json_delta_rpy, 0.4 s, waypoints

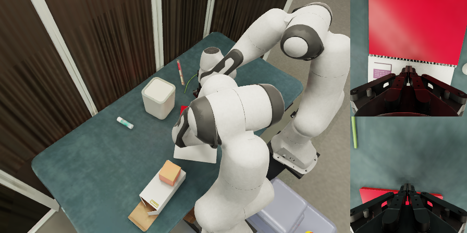R 455 -134 34, -10 13 -99, -71 -70 -2, 1. L 334 42 31, 6 -6 -100, -71 -70 0, 1. Camera 1 499 1107, 39 -36 -85, -68 -74 0

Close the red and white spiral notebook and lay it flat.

{"right": {"position": {"x": 1.6, "y": -0.8, "z": -12.1}, "rotation": {"roll": 0.1, "pitch": -0.4, "yaw": 0.1}, "grip": 0.00}, "left": {"position": {"x": 1.6, "y": -2.6, "z": -10.8}, "rotation": {"roll": -0.1, "pitch": 0.4, "yaw": 0.3}, "grip": 0.00}}
